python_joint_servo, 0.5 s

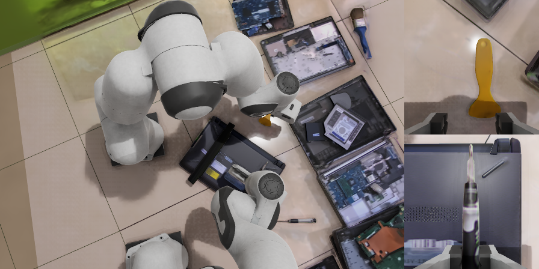R joints -13 18 34 -152 -39 164 60, 350 -34 73, 0 0 -100, 67 -74 0, 15. L joints 6 21 -6 -142 0 162 -5, 467 220 70, -1 -4 -100, 76 -65 2, 45. Camera 178 21 1123, 3 15 -99, 98 -22 0
right.servo_j([-0.219, 0.316, 0.589, -2.654, -0.677, 2.858, 1.048])
right.gripper.move(0.015)
left.servo_j([0.098, 0.364, -0.102, -2.481, -0.003, 2.833, -0.080])
left.gripper.move(0.045)

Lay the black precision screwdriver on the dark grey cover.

right.servo_j([-0.218, 0.316, 0.588, -2.654, -0.677, 2.858, 1.048])
right.gripper.move(0.000)
left.servo_j([0.069, 0.473, -0.042, -2.352, 0.043, 2.820, -0.099])
left.gripper.move(0.046)
